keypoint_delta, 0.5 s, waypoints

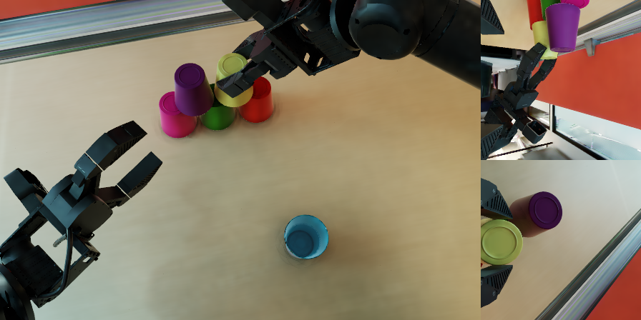R -17 617 410, -53 82 23, 39 -1 92, 62. L -123 538 245, 68 0 73, 0 -100 0, 107. Camera 771, 0 93 36, 100 0 0

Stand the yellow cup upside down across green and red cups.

R499507499495500486507500512 L500500500500495500500504500
